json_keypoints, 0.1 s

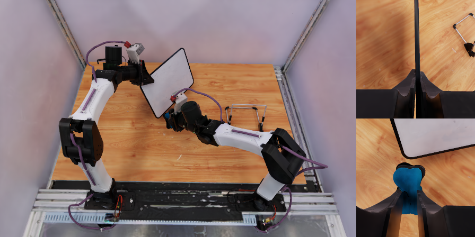R 314 61 137, 63 63 -46, 66 -74 -11, 19. L 457 149 234, 55 -70 -46, -56 -71 43, 5. Camera -169 29 956, 51 0 -86, 1 -100 0
{"right": {"points": [238.9, -14.6, 191.9, 301.5, 75.3, 139.1, 327.4, 46.2, 134.8]}, "left": {"points": [391.7, 233.0, 288.7, 450.1, 139.9, 239.0, 464.1, 157.7, 228.3]}}

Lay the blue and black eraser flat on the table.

{"right": {"points": [202.7, -15.8, 187.5, 268.4, 47.9, 109.3, 279.3, 31.3, 107.4]}, "left": {"points": [392.0, 232.9, 288.9, 451.0, 141.2, 237.8, 462.2, 155.4, 229.2]}}
